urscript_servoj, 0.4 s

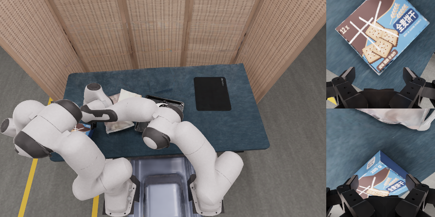R joints 47 56 17 -68 12 132 61, 371 466 102, -22 36 -91, -85 -53 0, 85. L joints 25 17 35 -132 -34 133 97, 275 650 90, 14 -24 -96, -84 -54 1, 85. Camera -126 -23 1209, 47 1 -88, -1 -100 -2
servoj([0.8122, 0.9717, 0.2966, -1.1934, 0.2106, 2.3107, 1.0584]) # right
rq_move(0) # right
servoj([0.4318, 0.2959, 0.6052, -2.3064, -0.5863, 2.3243, 1.6995]) # left
rq_move(0) # left

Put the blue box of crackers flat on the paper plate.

servoj([0.8428, 1.0029, 0.2686, -1.1400, 0.1816, 2.2778, 1.0819]) # right
servoj([0.4318, 0.2959, 0.6052, -2.3075, -0.5863, 2.3243, 1.6995]) # left
